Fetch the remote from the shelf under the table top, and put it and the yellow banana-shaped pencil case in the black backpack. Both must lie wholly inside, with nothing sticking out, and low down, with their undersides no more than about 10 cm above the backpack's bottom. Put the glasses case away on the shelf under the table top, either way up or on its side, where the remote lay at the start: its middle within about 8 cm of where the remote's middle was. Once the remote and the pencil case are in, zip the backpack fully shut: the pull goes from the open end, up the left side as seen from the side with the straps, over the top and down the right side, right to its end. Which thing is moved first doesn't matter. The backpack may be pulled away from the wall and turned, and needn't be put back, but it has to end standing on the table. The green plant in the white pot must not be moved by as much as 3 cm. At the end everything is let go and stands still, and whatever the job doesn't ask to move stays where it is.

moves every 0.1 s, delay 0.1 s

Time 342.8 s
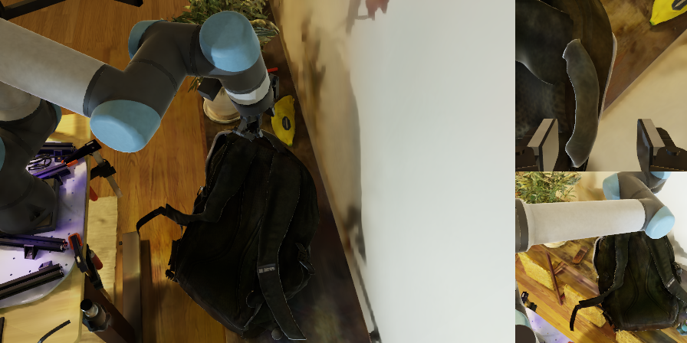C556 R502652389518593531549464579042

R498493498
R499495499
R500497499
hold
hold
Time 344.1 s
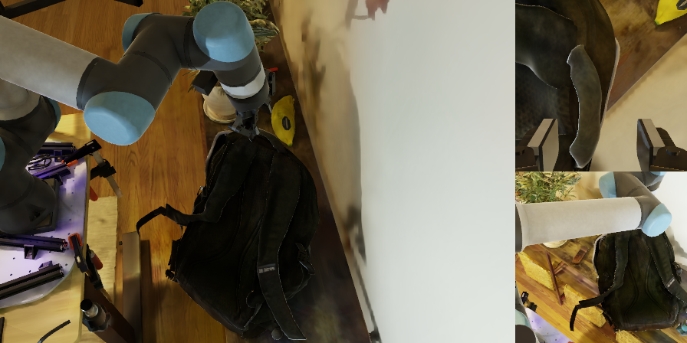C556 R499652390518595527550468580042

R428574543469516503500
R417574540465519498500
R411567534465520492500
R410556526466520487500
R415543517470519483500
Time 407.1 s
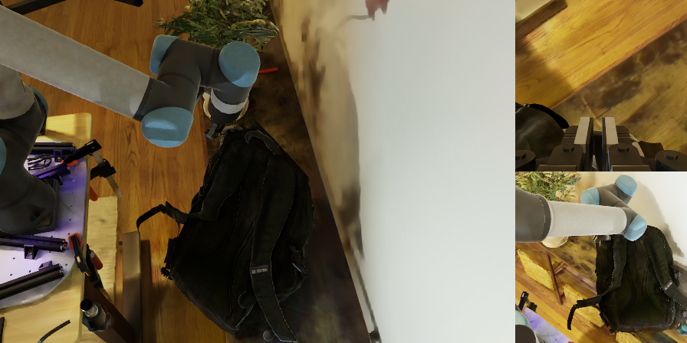C556 R473687413477594526546487588005

R517485502508534498494
R517485501506534500494
R517486501504534501494
R517487500503534503494
R514489499502527503494
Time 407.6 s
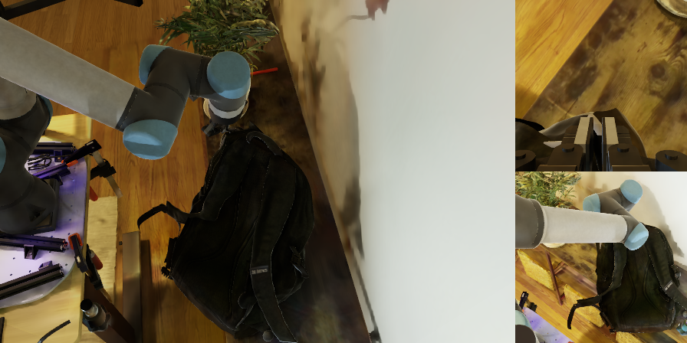C556 R478683414489591539573480566005

R511491499501521502494
R508493499501515501494
R506494498500512501494
R505495498500510501494
R505496498500509501494
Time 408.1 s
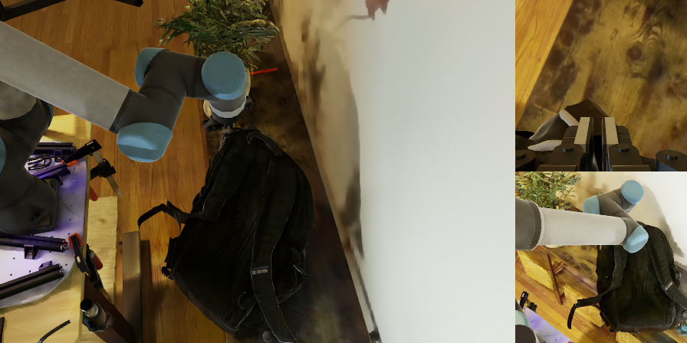C556 R481681414496591542585481549005

R504496498500508501494
R504496498500508501494
R503496498500507500494
R502496498500505500494
R502497498500504500494
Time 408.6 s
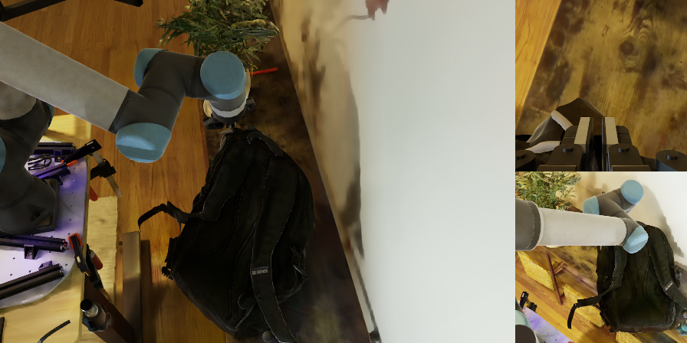C556 R482680414498590543589482542005

R501497498
R501498498
R500498498
R500498498
R500498499
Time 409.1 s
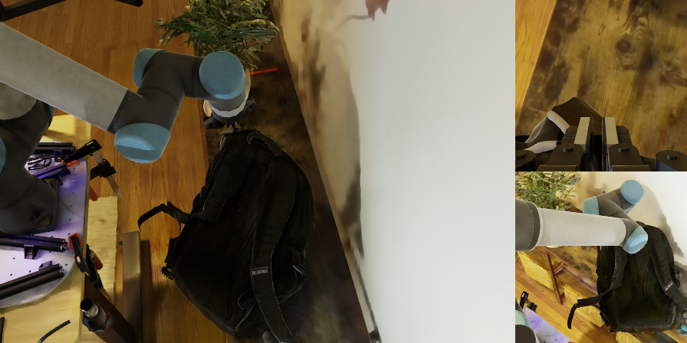C556 R483680414499590543590482540005

hold
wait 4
R503499500
R507497499500501499494
R511495499501509500494
R515493499501518501494
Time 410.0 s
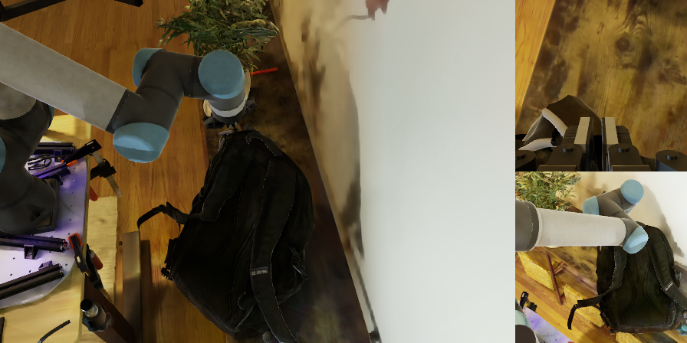C556 R483679413499590543591482539005

R518492498501525503494
R520491497502530504494
R521490496502531506494
R522490495502532507494
R517492496501525506494
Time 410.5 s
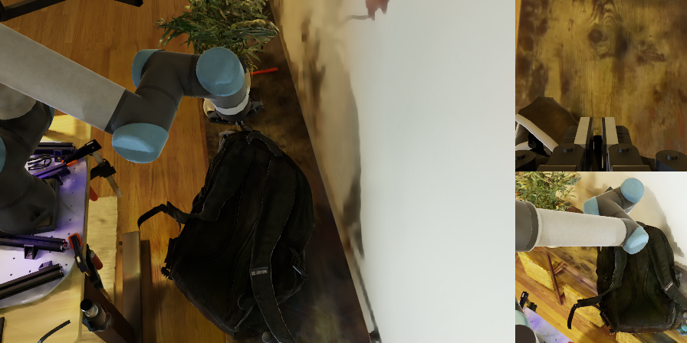C556 R488677413507590543598485515005

R519492495501525506494
R520492494501526506494
R517493494501521505494
R519493493501521505494
R520493492501521504494
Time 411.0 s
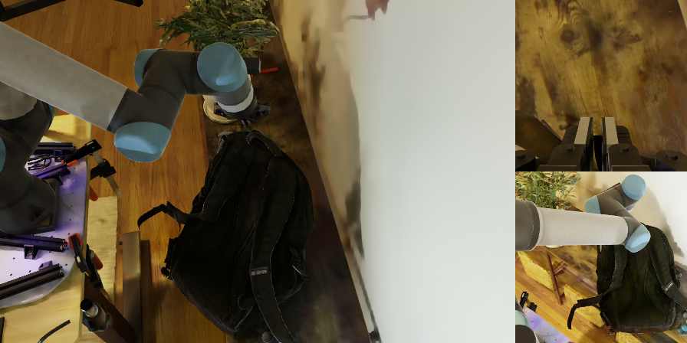C556 R493674411513590541599492486005

R521493491501521504494
R522493490501521503494
R523494488501520503494
R523494487501519502494
R523495487501518502494
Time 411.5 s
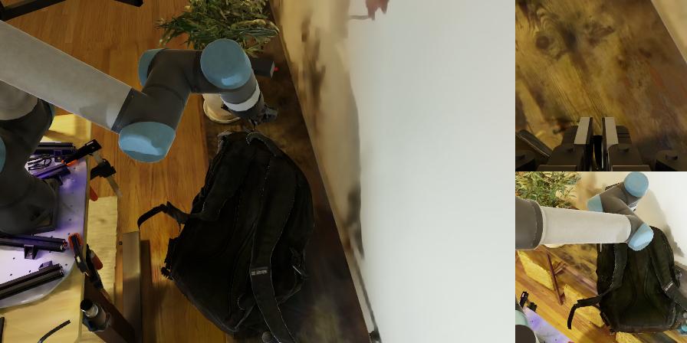C556 R498672409517590539595496468005

R523496486501517502494
R523497485501517502494
R524497485501517502494
R523498484501517502494
R523499484500517502494
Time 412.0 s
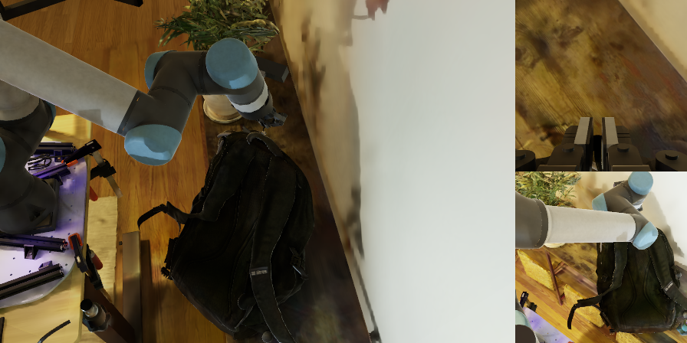C556 R505670405523590536586499450005

R523500483500517502494
R522501483500516502494
R522501482500516502494
R519502484500514501494
R519503484499514501494
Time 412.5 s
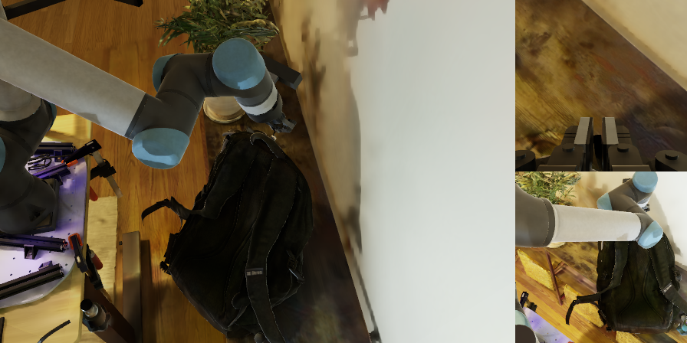C556 R511669401527591533578500437005

R518504483499514501494
R519504482499514502494
R519505481499514502494
R519505481499514502494
R518506481499514502494
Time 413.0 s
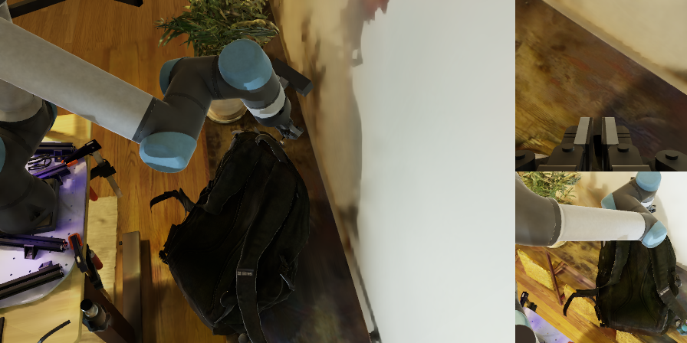C556 R516669396530591528568500427005

R518508481499514502494
R517509480499514502494
R517510480499514502494
R516511480500514502494
R515513480500514503494
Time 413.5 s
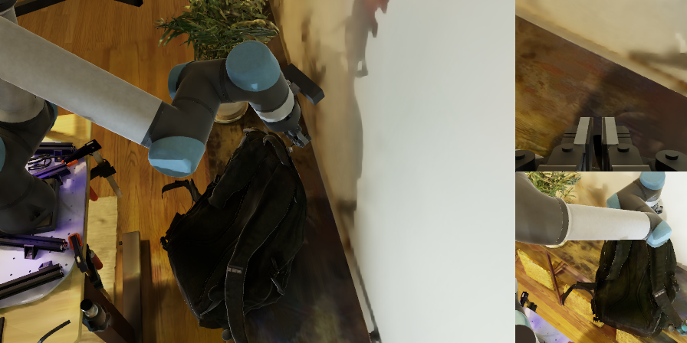C556 R521669391534591523557499418005

R515515480500514503494
R514516480499515503494
R513517479499515503494
R512518480499514504494
R512519480500514504494
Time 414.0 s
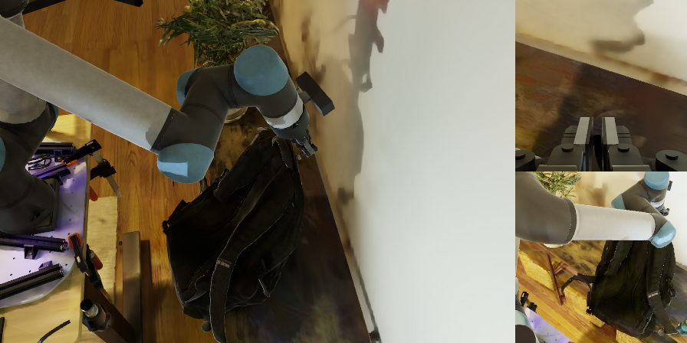C556 R526670385536592517544499410006

R511520480501514504494
R511520480501514504494
R510521480501514504494
R510521481501513504494
R509521482503513505494
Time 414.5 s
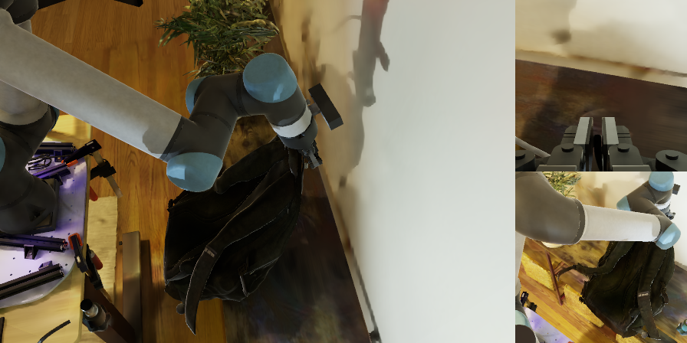C556 R530673379537592512531500405006

R509522482505513506494
R508522482507513506494
R508522481508513506494
R506520484507511506494
R505522485510511506495
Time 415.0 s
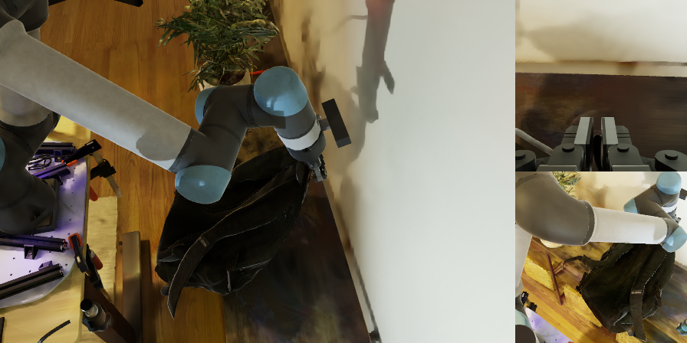C556 R534676373536593511518505402005

R504524485512511507495
R503526485514512508495
R501525487513510507495
R500528487514510508495
R499530488515510508495
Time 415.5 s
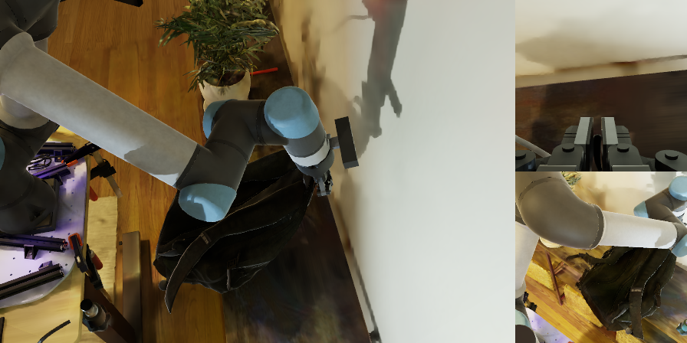C556 R537677368534592518505518402005

R499533487516510508495
R498533490514509508495
R497535490514509508495
R496538490514509508495
R495540490515509508495
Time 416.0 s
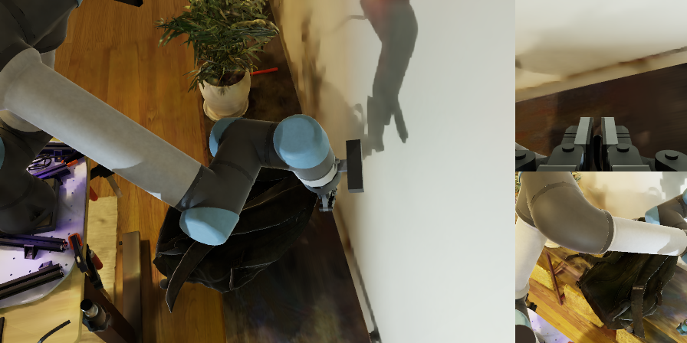C556 R539680363533590528495531405005

R494541491515509508495
R494544493514507507495
R493545494513505506495
R500500500500500500495
R500500500
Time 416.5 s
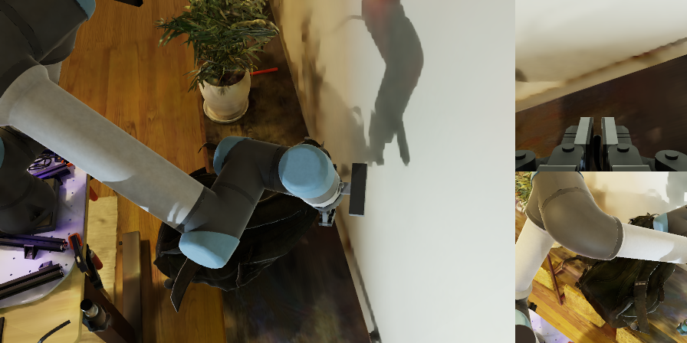C556 R540683360532588535488540409005

R499492505
R499492505
R499494505
R500496503
R500498502
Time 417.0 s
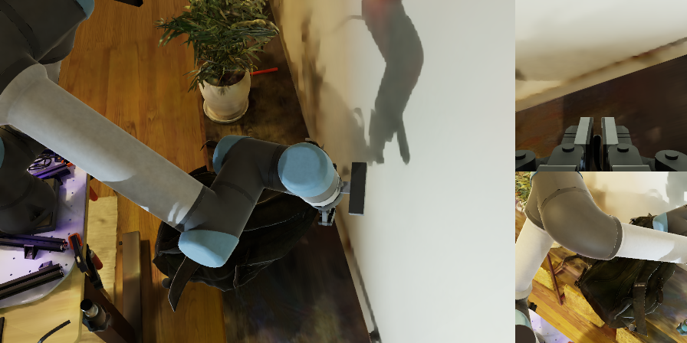C556 R540682360532589534489539409005

R500499502
hold
hold
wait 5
R500497499500504501495
R501493498499507501495
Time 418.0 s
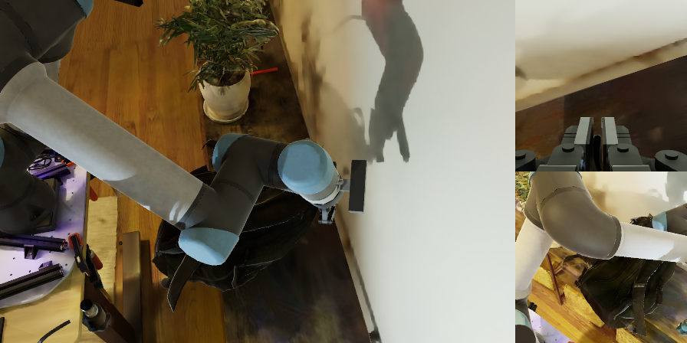C556 R540682361532589533489539408005

R501490498498510502495
R502487497498512502495
R503485497497513501495
R504485497497513501495
R506484498497513501495
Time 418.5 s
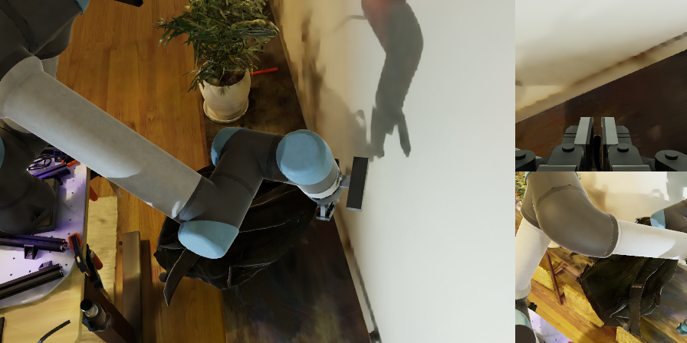C556 R540679360534590528478537410005

R506484498497513501495
R508484498497513501495
R510482498496513501495
R511481498496514501495
R513481498496514501495
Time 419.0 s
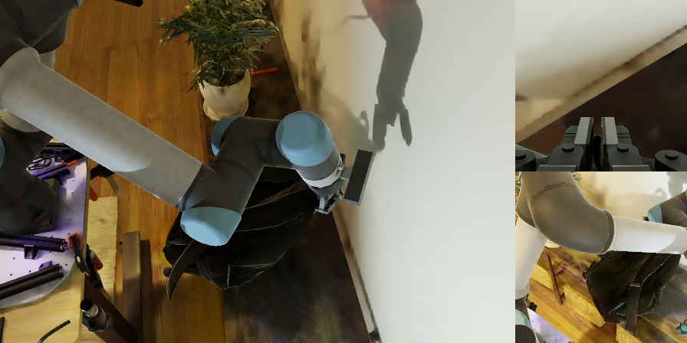C556 R541676360535591521466534412005

R511484498497510501495
R508488498498507500495
R506491498499504500495
R504494498
R503496498
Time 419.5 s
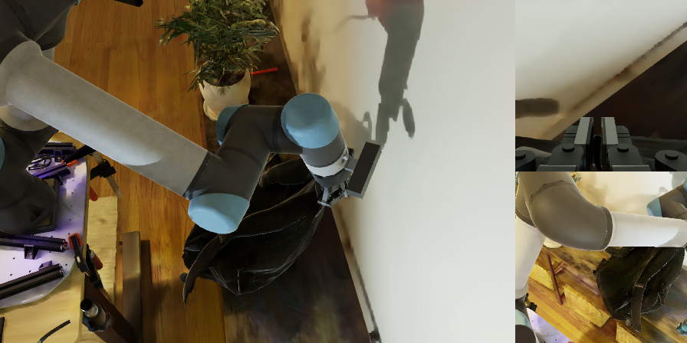C556 R543672360536592516457531415005

R503496499
R503497499
R502497499
R501499500
hold
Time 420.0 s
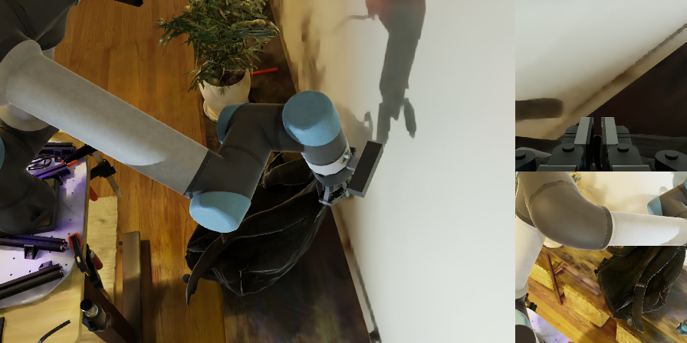C556 R544671360536592515457531415005

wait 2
R499503499
R497506498
R497506498
R496506496
R495506495
R494506494
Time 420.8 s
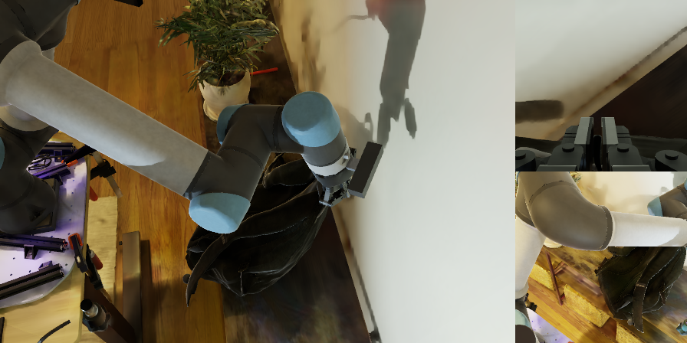C556 R544671359537592515457531415005

R493505494
R493505494
R493504495
R493504495
R494503496
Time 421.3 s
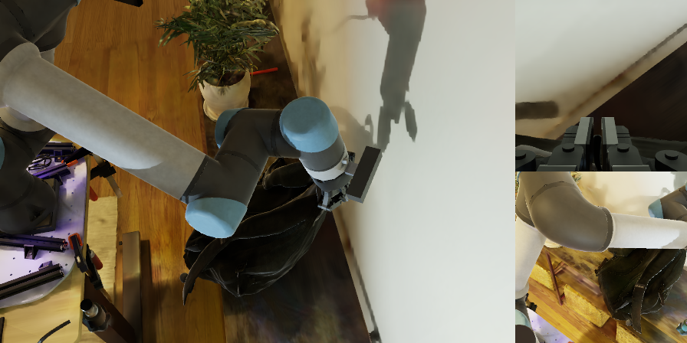C556 R544672357537592515457531415005

R494503496
R494503496
R494503496
R494503497
R494503497
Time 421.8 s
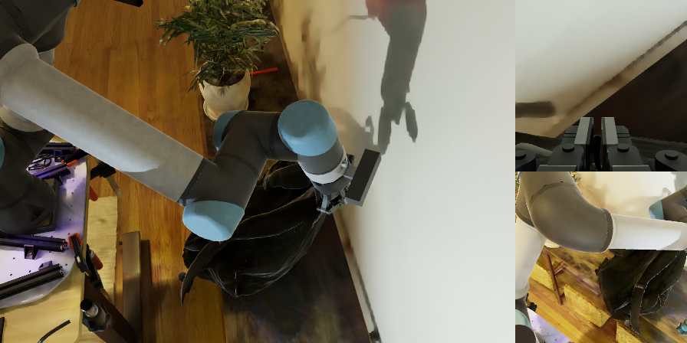C556 R543672356537592515457531415005

R494503497
R493503497
R493503497
R493503497
R494503497
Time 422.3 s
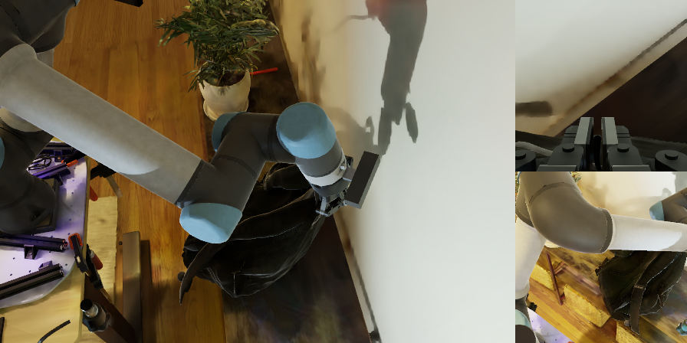C556 R542672354537592515457531415005

R494503497
R494503497
R495503498
R495503499
R495503500
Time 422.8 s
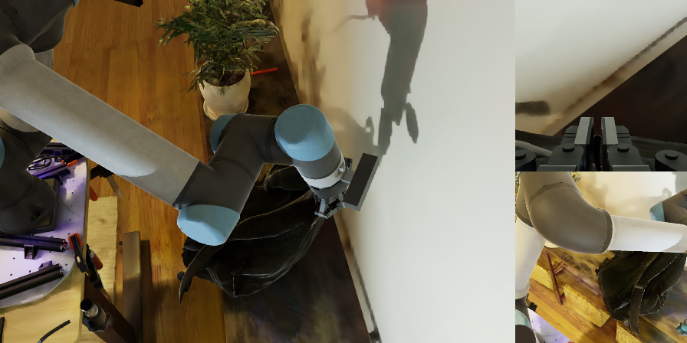C556 R542672354537592515457531415005

R495503500
R496503500
R497503500
R498503501
R498503501
R499503501
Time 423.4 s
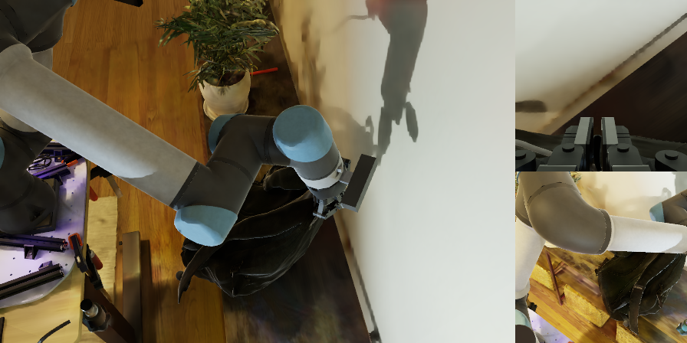C556 R541672353537592515457531415005

R499503501
R500503501
R500503501
R500503501
R500503501
R500503501
R500503501
R499504501
R499505501
R499506502
R499506502
R499507502
R498508502
R498508502
R498509502
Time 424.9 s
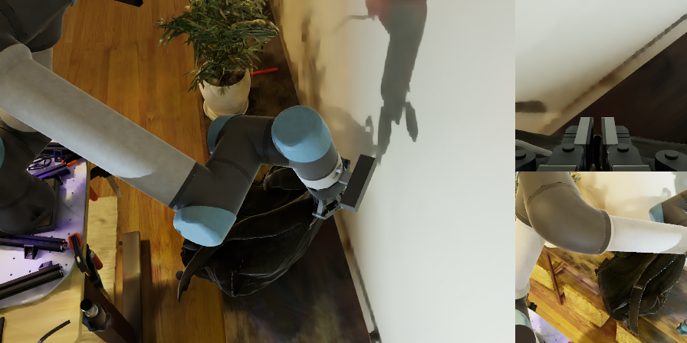C556 R541672353537592515457531415005

R498510503
R498511503
R497511503
R497511503
R497510503
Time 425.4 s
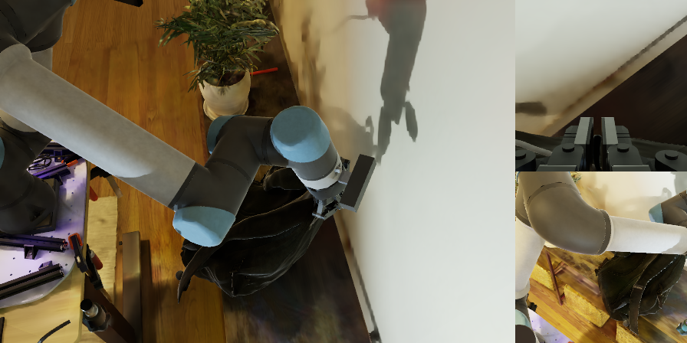C556 R541673353538591514457531415005

R497510503
R497510503
R497511503
R497511503
R497511503
R497510503
R497510503
R497510503
R497511503
R497511503
R494511497
R491510492
R490510490
R488511486
R487512485
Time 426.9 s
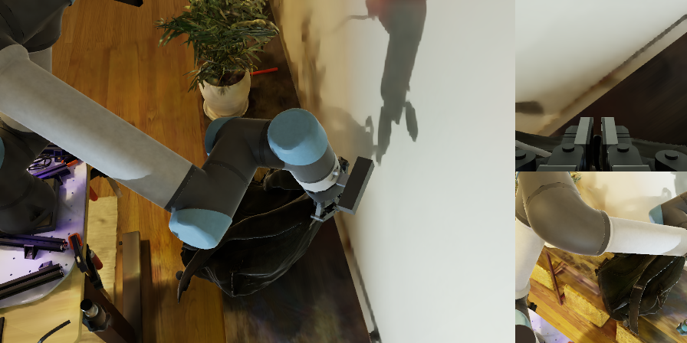C556 R540673351538591515457531415005

R486512485
R486512485
R487512486
R488512488
R489512489
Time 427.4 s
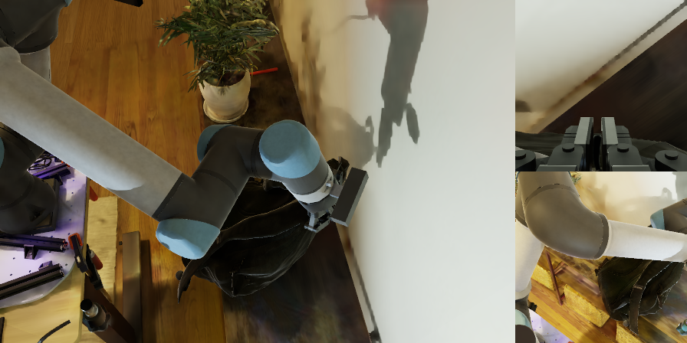C556 R536674346538592515457531415005

R490511490
R490511492
R491511493
R492510494
R493510495
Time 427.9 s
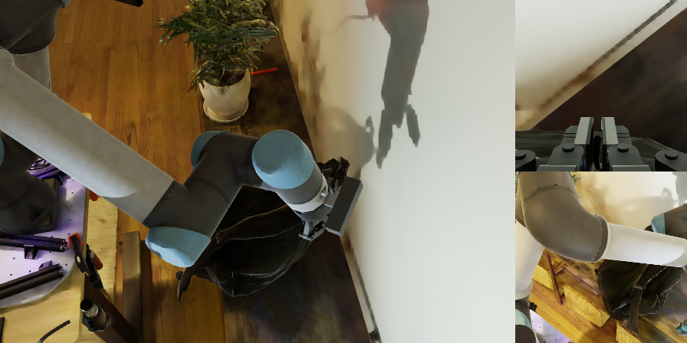C556 R534675343537592514457531415005

R493510496
R494509496
R494509497
R495509498
R495508498
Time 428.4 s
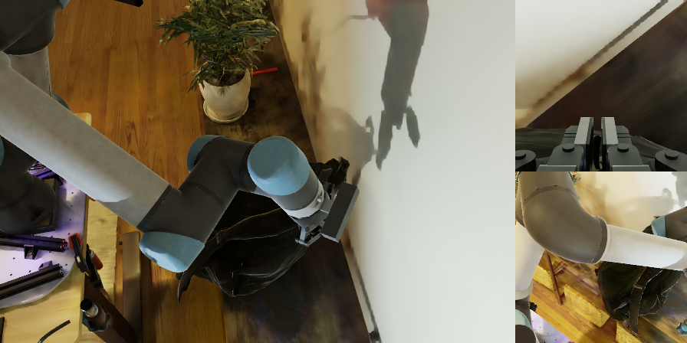C556 R532675341537592514457531415005

R496508499
R496508499
R496508499
R496508499
R496508499
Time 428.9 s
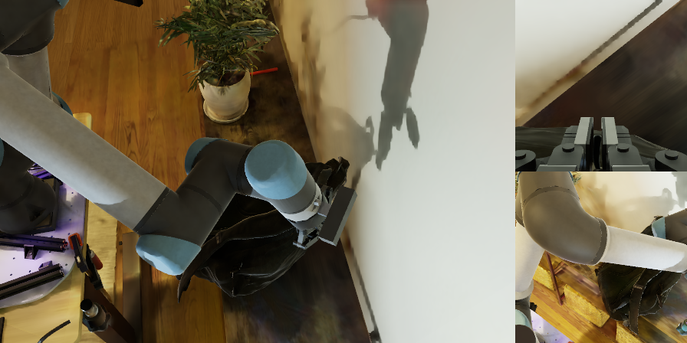C556 R531676340537592514457531415005

R497507500
R497507500
R497507500
R497507500
R497507500
